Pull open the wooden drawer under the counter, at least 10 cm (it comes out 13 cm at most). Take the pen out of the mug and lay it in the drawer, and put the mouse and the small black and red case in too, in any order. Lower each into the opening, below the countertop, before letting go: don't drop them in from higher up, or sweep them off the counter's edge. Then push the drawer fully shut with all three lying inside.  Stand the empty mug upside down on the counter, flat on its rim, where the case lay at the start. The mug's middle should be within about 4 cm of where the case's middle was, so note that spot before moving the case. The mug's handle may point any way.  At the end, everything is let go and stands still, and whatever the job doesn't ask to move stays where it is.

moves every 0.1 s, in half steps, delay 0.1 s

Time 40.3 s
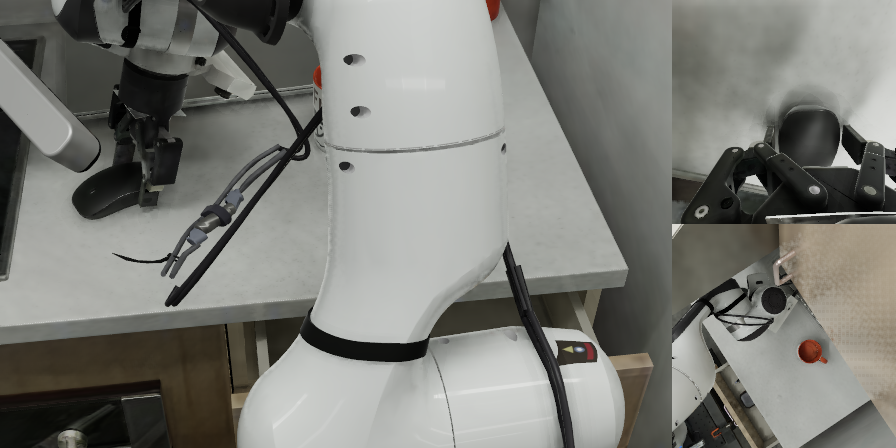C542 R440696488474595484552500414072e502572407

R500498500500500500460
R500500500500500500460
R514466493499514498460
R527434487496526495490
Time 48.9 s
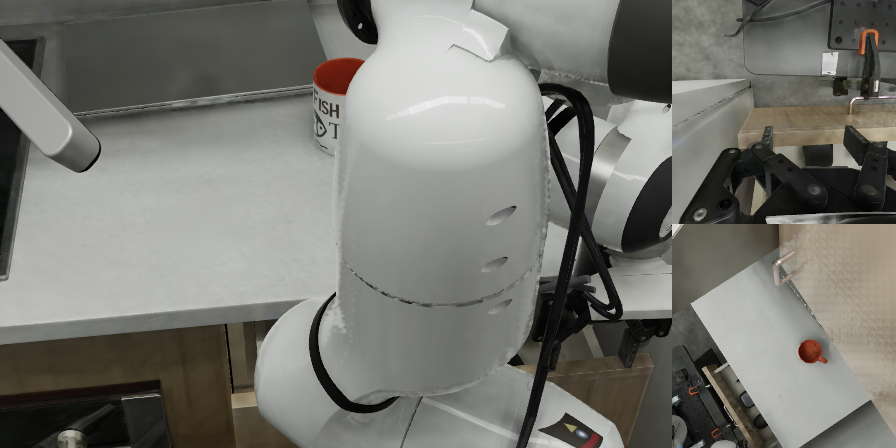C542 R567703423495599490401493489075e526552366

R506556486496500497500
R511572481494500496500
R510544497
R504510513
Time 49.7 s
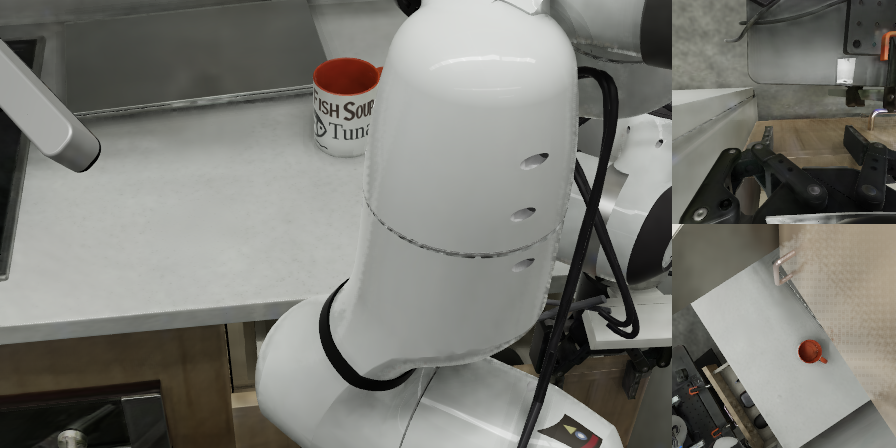C542 R569713422497599486401495489075e532555375

R488502544513504505500
R480504545528508511500
R476506545535508516500
R474506542533506517500
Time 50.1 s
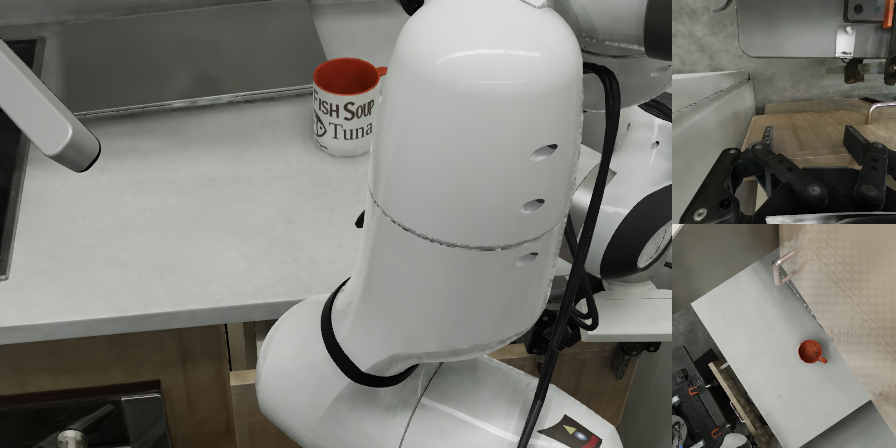C542 R567714430492600498401492492075e532556378

R474506546534504515500
R471504550536504514500
R468506545536500514500
R469506542537498515500
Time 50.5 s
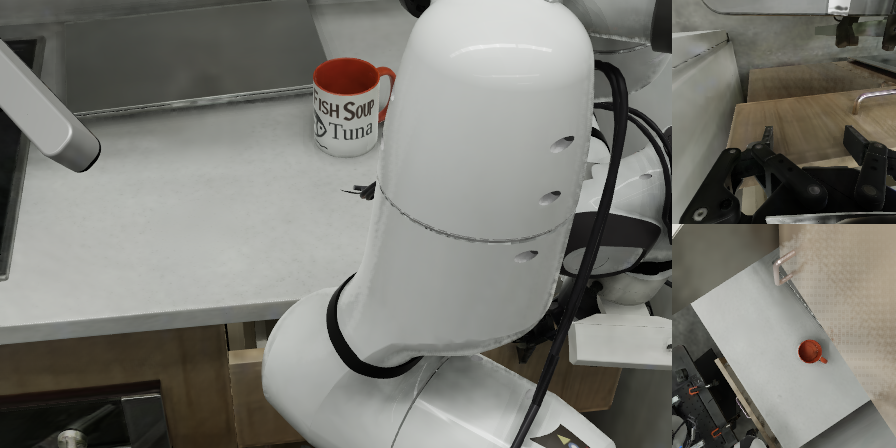C542 R561715438482596520402483491075e533557380

R470506539537496515500
R468506536536492514500
R465506533534490510500
R465504533534490510500
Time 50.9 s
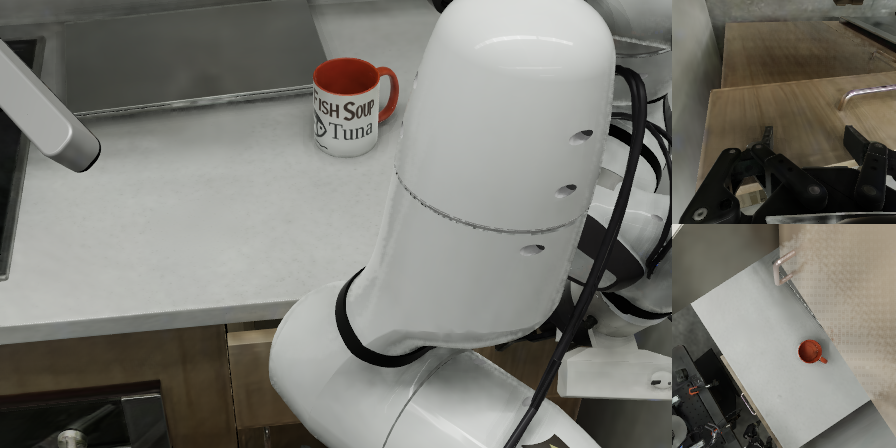C542 R555716445471586542404477482075e537559383

R469504533531492509500
R477502531527494509500
R483504524519496506500
R489502514510498502500
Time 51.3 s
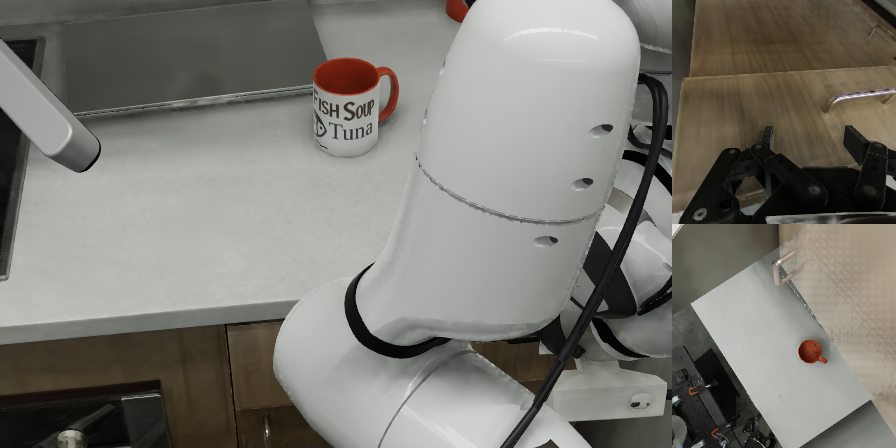C542 R550717450464575556407476473075e542561385

R494500514
R497498517
R495496522501498502500
R495498522
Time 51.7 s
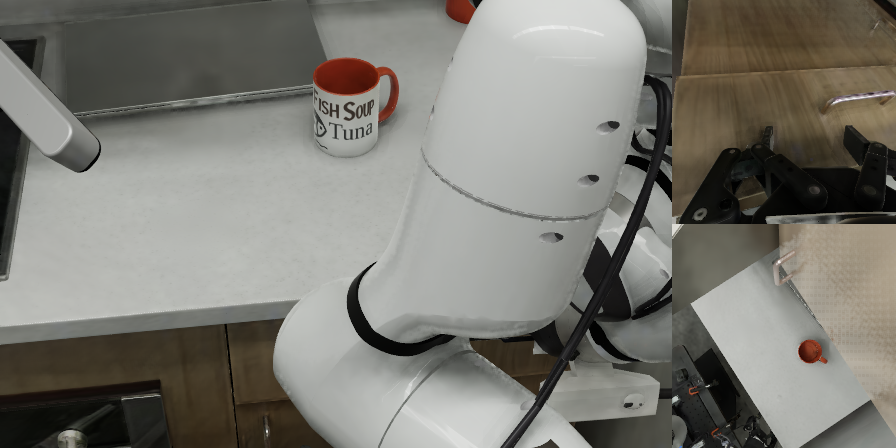C542 R549718452463572558407476471075e544562386

R496498520
R496498520
R496498520
R496496520
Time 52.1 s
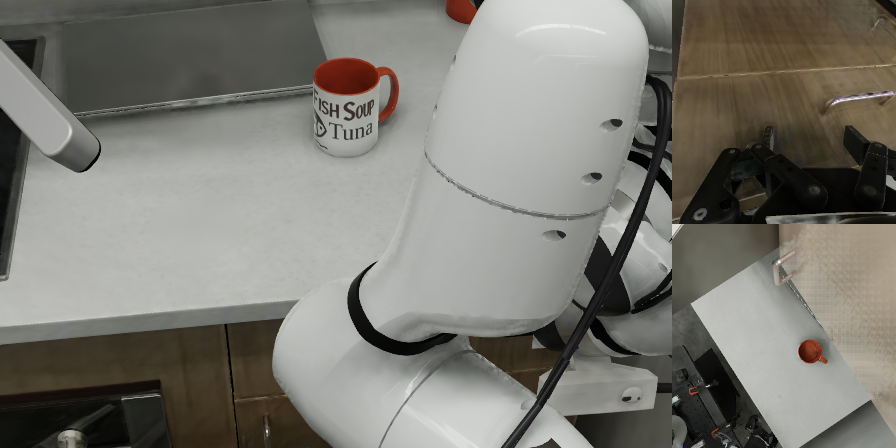C542 R548718454463573558408475471075e544563387

R496494520
R496494520
R496494520
R496494520
R496494520
R496494520
R481474489497488504465
R466452459490476507465
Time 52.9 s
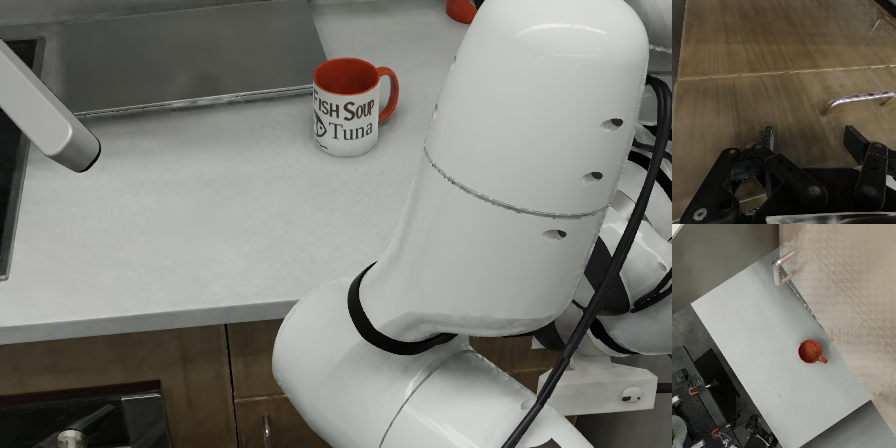C542 R548718453462573557408475470074e542562386

R452426443481472507467
R451422442475472503476
R442422464473472500486
R442420477470474497494
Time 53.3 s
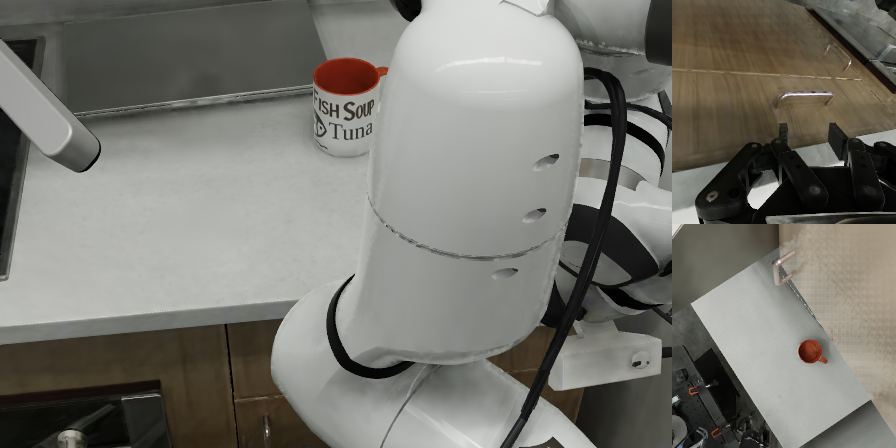C542 R538704444450578538416468456042e529555374

R445420493473472495500
R451422500476470496500
R468438529486468498500
R479450548493464499500
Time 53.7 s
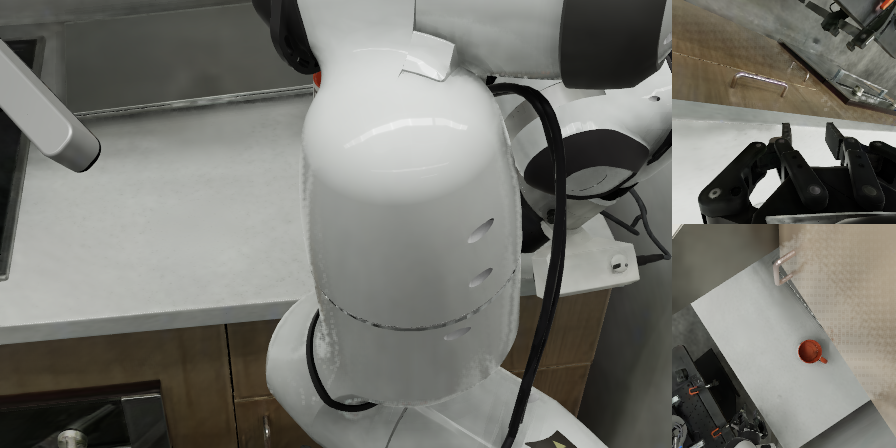C542 R527688444447584513426462444040e516552363

R491468563500466500500
R499480565502470499500
R503490547504478498500
R502490550504478500500
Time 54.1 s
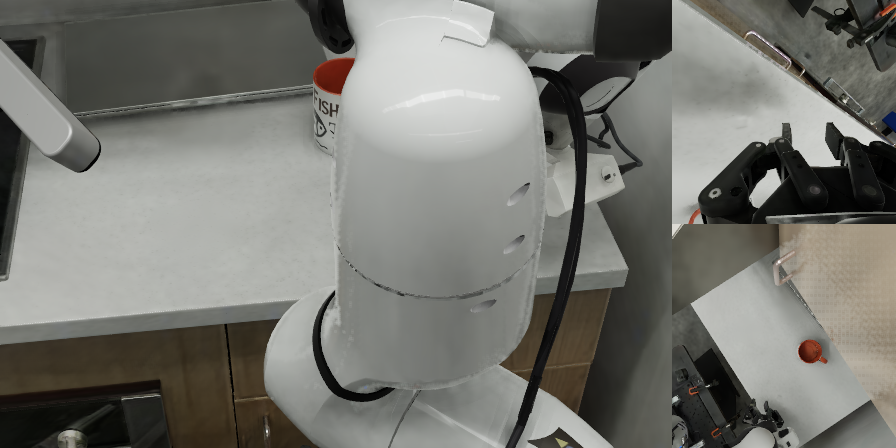C542 R525682455446584502439463430040e520552369

R505488555507474501500
R503488556504478500500
R505490555504478500500
R505490555506474499500
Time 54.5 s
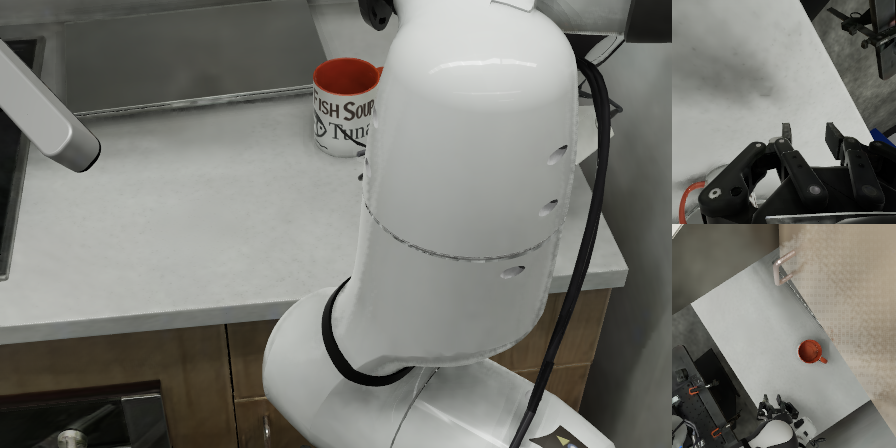C542 R526679468446584497453467418040e527555378

R502488555504476500500
R505492555504476500500
R506490557506474499500
R504486554504478500500
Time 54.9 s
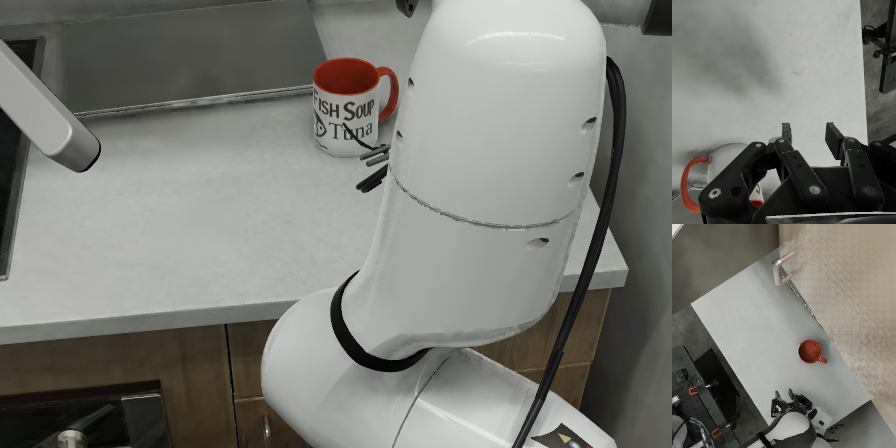C542 R526677480448585492469472409040e532559386

R504488554504478500500
R509490558506474499500
R504490554506476499500
R502490555504476500500
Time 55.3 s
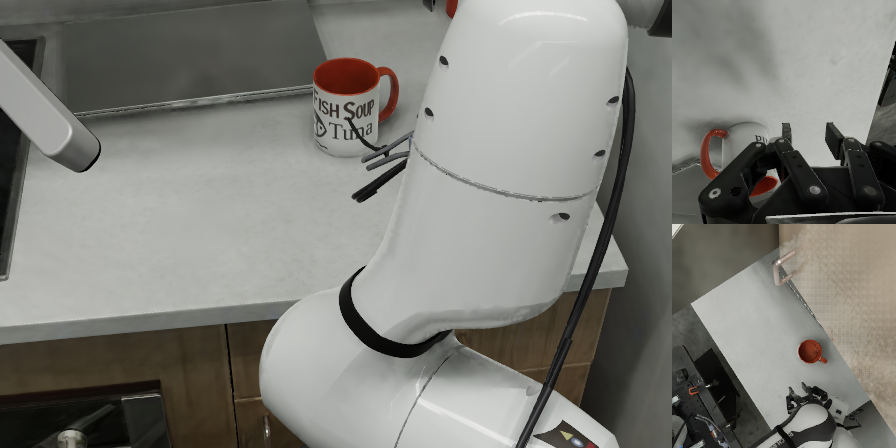C542 R527675492450586487486478404040e536565395

R508488556506474499500
R505486555504478498500
R505492555504476500500
R507492559506472499500
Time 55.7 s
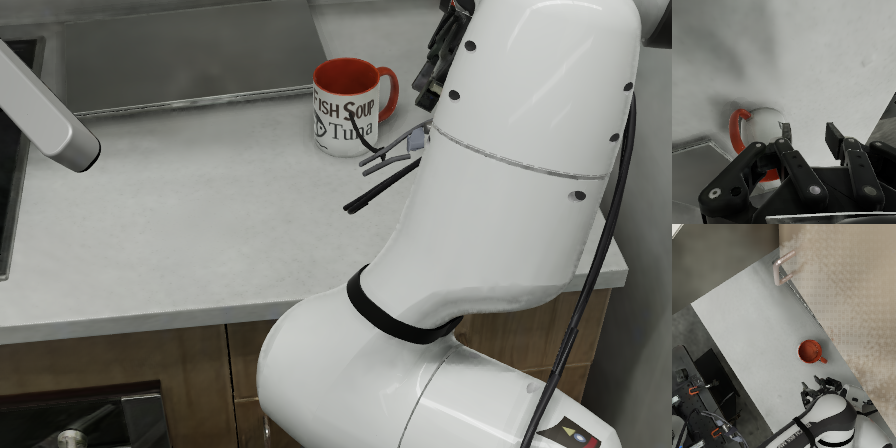C542 R527672502452586484501482402040e539571403

R506490553504478500500
R501494551505476502500
R499498547508472503500
R500498540504480500500
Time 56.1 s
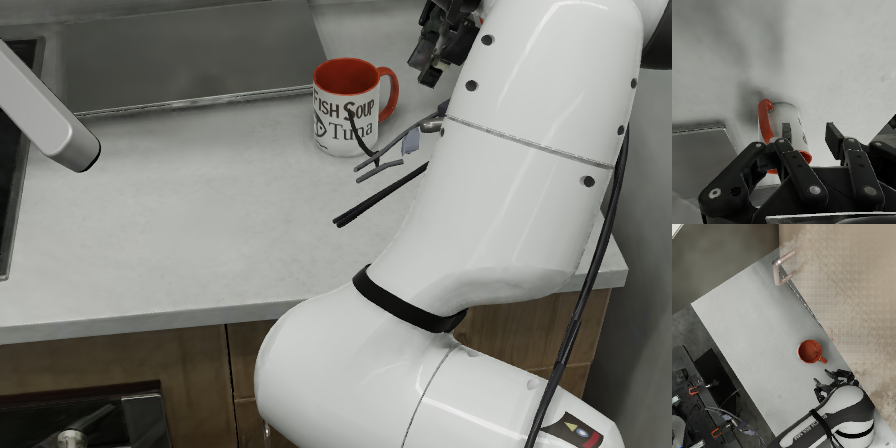C542 R527671513454587480519488403040e542580413

R495506531504482503500
R494508525505478506500
R494508525504480505500
R497508517501488502500
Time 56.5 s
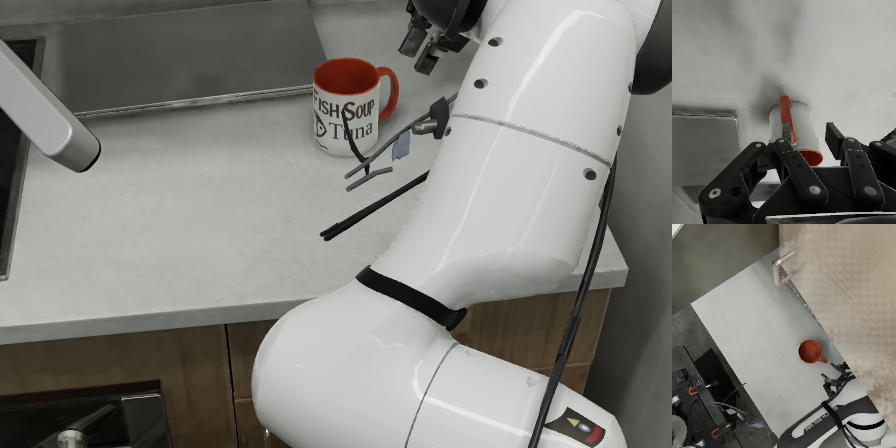C542 R526672521455586477535494407040e542590420

R496504511501490502500
R497504508502488504500
R496510511504488503500
R496510511504490503500
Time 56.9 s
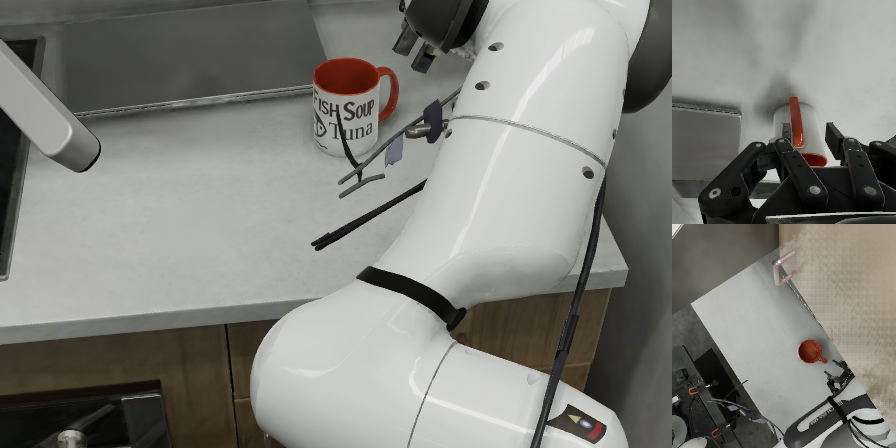C542 R525674524455586475544497410040e541598425

R495506509502490504500
R497506508502490504500
R498506505501492502500
hold
